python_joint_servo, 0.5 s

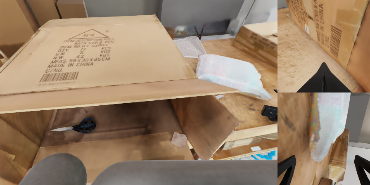R joints 20 40 43 -88 -48 -39 -12, 478 -547 66, 96 -1 -30, 30 0 96, 89. L joints 45 41 72 -92 45 2 -90, 267 552 110, 83 -49 -26, -50 -86 1, 0. Torso joints 709. Base. Camera 64 59 541, 70 1 -71, 0 -100 -1
right.servo_j([0.353, 0.704, 0.745, -1.538, -0.845, -0.689, -0.214])
right.gripper.move(0.089)
left.servo_j([0.791, 0.724, 1.261, -1.598, 0.783, 0.035, -1.574])
left.gripper.move(0.000)
torso.move(0.709)
base.move(0.000, 0.000, 0.000)

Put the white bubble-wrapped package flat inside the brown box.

right.servo_j([0.244, 0.721, 0.643, -1.402, -0.891, -0.689, -0.138])
right.gripper.move(0.090)
base.move(0.000, 0.000, -0.002)
